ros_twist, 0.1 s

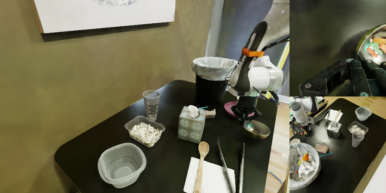R 307 -187 56, -7 0 -100, -100 0 7, 5. Camera 213 624 562, 62 -63 -46, -72 -69 -3

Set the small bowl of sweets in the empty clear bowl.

twist: {linear: {x: 0.001, y: 0.005, z: 0.121}, angular: {x: 0.00, y: 0.00, z: 0.00}}
gripper: {position: 0.000}
